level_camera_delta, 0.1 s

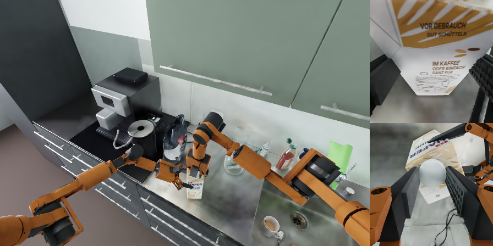R 49 693 442, 1 97 24, -92 -9 39, 31. L 30 788 465, 82 57 2, 2 0 -100, 65. Base. Camera 1098, 0 66 75, 100 0 0

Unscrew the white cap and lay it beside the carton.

R497485490500500502469 L500500500500500500459 B500500500
